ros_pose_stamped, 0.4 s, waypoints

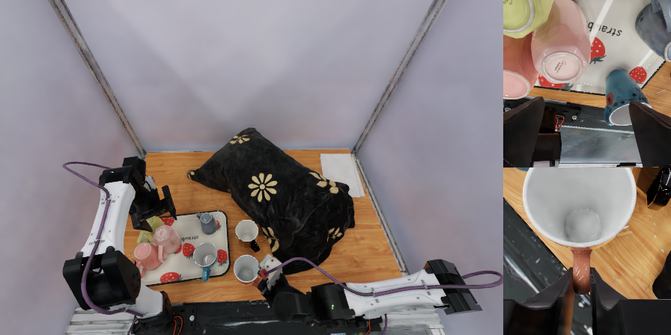R 69 -9 124, 54 65 -54, 74 -67 -7, 13. L 266 323 180, 10 -9 -99, 40 -91 13, 85. Camera -66 33 891, 62 -3 -79, -4 -100 1
right_pose: {position: {x: 0.0693, y: -0.0095, z: 0.1245}, orientation: {x: -0.809, y: -0.339, z: -0.424, w: 0.223}}
right_gripper: {position: 0.0133}
left_pose: {position: {x: 0.2657, y: 0.3226, z: 0.1798}, orientation: {x: 0.976, y: 0.209, z: 0.037, w: 0.056}}
left_gripper: {position: 0.0849}

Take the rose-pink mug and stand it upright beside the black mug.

right_pose: {position: {x: 0.0790, y: -0.0221, z: 0.1014}, orientation: {x: -0.810, y: -0.343, z: -0.440, w: 0.182}}
right_gripper: {position: 0.0000}
left_pose: {position: {x: 0.2509, y: 0.3348, z: 0.1599}, orientation: {x: 0.993, y: 0.121, z: -0.002, w: -0.002}}
left_gripper: {position: 0.0847}
